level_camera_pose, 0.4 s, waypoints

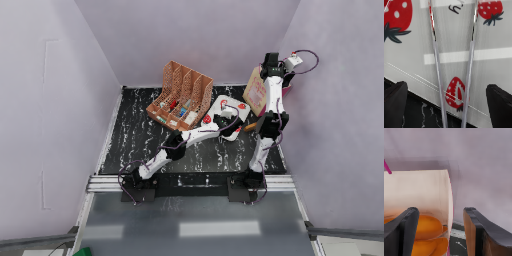R 520 636 681, 92 32 24, 26 -1 -97, 37. L 176 850 526, 2 60 80, 100 3 -4, 68. Camera 951, 0 86 51, 100 1 0
R630659420592532524526499403037 L544712382502560580600503496068

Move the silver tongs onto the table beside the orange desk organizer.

R632662421590536525526501404036 L547718385505559581600500494068
